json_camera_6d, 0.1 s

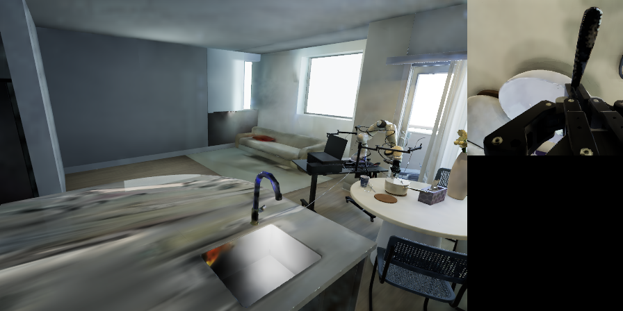R 1794 224 2612, -28 94 -19, 93 32 18, 7. Camera 1034, 0 -96 -28
{"arm": {"position": [1.794, 0.224, 2.612], "rotation": [-0.226, 0.128, 0.966, 0.933, 0.315, 0.176], "gripper": 0.007}}

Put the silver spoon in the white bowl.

{"arm": {"position": [1.786, 0.232, 2.577], "rotation": [-0.207, 0.118, 0.971, 0.905, 0.399, 0.145], "gripper": 0.000}}
